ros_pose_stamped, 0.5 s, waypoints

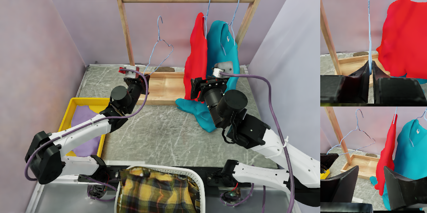R 245 -133 425, 97 23 7, 23 -97 0, 60. L 351 78 326, 93 -32 15, -34 -93 15, 3. Camera -185 -11 884, 56 4 -83, 3 -100 -2
right_pose: {position: {x: 0.2453, y: -0.1330, z: 0.4252}, orientation: {x: -0.679, y: -0.079, z: -0.725, w: 0.084}}
right_gripper: {position: 0.0600}
left_pose: {position: {x: 0.3512, y: 0.0776, z: 0.3260}, orientation: {x: 0.650, y: -0.057, z: 0.735, w: 0.183}}
left_gripper: {position: 0.0034}

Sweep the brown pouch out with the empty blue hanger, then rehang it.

right_pose: {position: {x: 0.2453, y: -0.1330, z: 0.4252}, orientation: {x: -0.679, y: -0.078, z: -0.725, w: 0.084}}
right_gripper: {position: 0.0616}
left_pose: {position: {x: 0.4070, y: 0.0267, z: 0.3216}, orientation: {x: 0.752, y: 0.010, z: 0.637, w: 0.172}}
left_gripper: {position: 0.0000}
